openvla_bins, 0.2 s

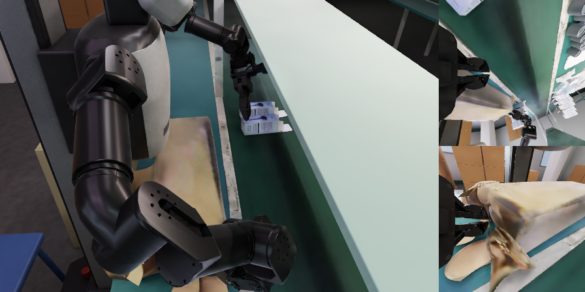R -69 307 860, -63 24 74, 63 72 30, 3. L 105 -111 1300, 6 96 -27, -44 -22 -87, 3. Camera 818, 0 -81 -58

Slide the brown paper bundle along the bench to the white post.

128 127 130 128 128 128 9 128 128 128 128 128 128 9
